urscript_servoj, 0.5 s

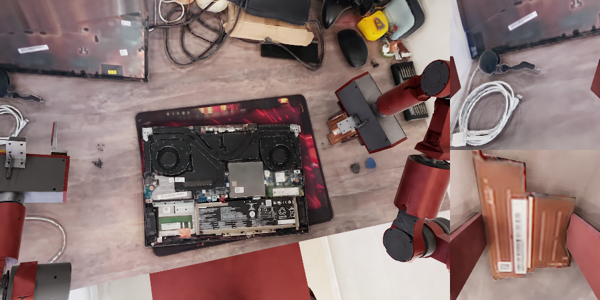R joints 119 -101 -81 -95 -17 121 -118, 391 -272 13, 1 0 -100, 95 30 1, 57. L joints -63 -88 108 -130 27 38 -3, 461 413 78, 92 -2 -39, -15 -94 -30, 92. Camera 252 168 686, 18 -20 -96, -17 -97 17
servoj([2.0748, -1.7715, -1.4165, -1.6594, -0.2889, 2.1129, -2.0664]) # right
rq_move(98) # right
servoj([-1.0922, -1.5359, 1.8784, -2.2718, 0.4763, 0.6714, -0.0557]) # left
rq_move(0) # left

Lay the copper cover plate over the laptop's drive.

servoj([2.0889, -1.7745, -1.4247, -1.6845, -0.2956, 2.1526, -2.0673]) # right
rq_move(119) # right
rq_move(3) # left
